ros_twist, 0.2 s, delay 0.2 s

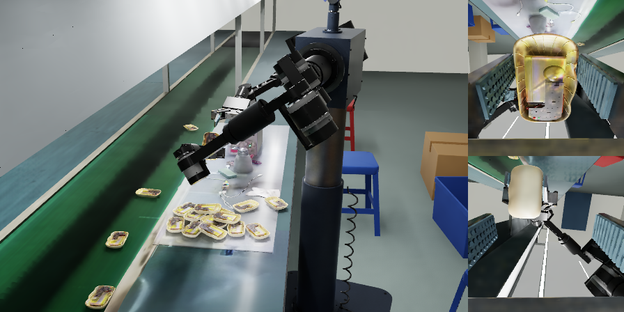R 373 165 308, -18 97 -19, -97 -20 -10, 84. L 387 291 251, 20 -92 -33, 98 20 2, 59. Base. Camera -326 1820 851, 35 -87 -34, -93 -38 0

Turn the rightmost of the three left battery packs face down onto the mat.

right_twist: {linear: {x: -0.004, y: 0.047, z: 0.004}, angular: {x: 0.02, y: 0.04, z: -0.05}}
right_gripper: {position: 0.084}
left_twist: {linear: {x: -0.044, y: -0.024, z: 0.037}, angular: {x: -0.24, y: -0.10, z: -0.10}}
left_gripper: {position: 0.054}
cmd_vel: {linear: {x: 0.000, y: 0.000}, angular: {z: 0.00}}
